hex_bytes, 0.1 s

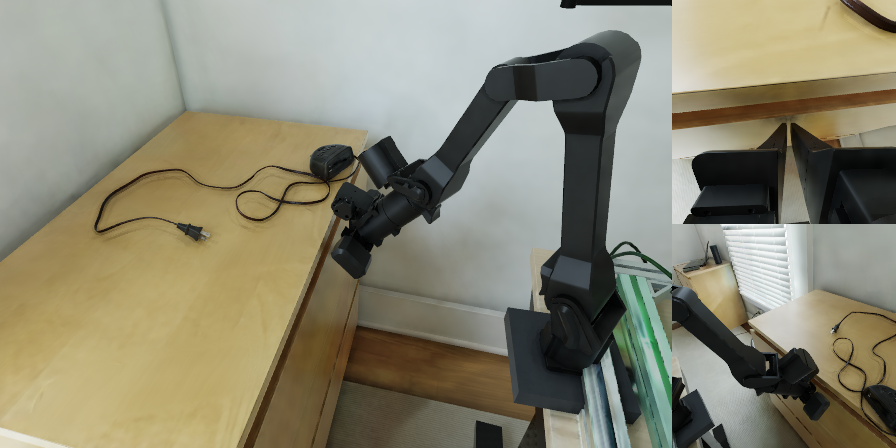R 6 528 598, -62 75 22, 34 1 94, 4. Camera 472, 0 62 79, 100 0 0

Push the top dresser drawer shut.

7FC7FD804800800800F4B
